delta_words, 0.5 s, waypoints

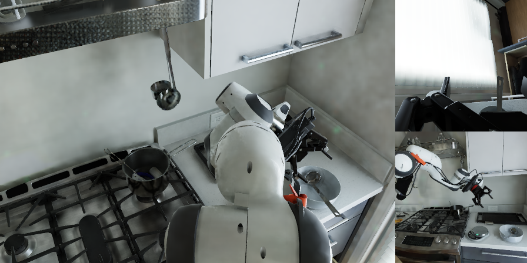R 331 684 647, 77 58 -24, -63 73 -27, 88. Camera 1035, 0 64 76, 100 0 0

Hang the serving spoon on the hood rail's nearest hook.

R right 83 down 190 away 120 tipnear 6 ccw 9 tipright 26
